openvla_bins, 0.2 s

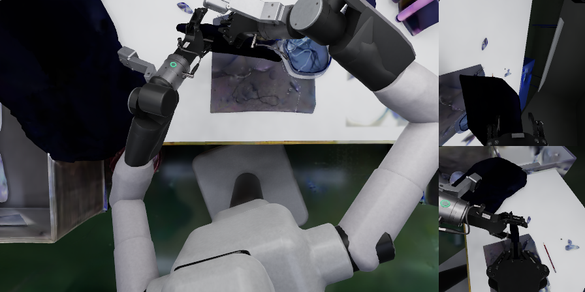R 11 -273 684, -57 -26 78, 30 -95 -10, 9. L -33 -294 736, 42 -78 46, -14 -56 -82, 69. Camera 1050, -9 7 -99

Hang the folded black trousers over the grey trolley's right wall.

128 128 128 128 128 128 0 131 122 131 127 131 129 239
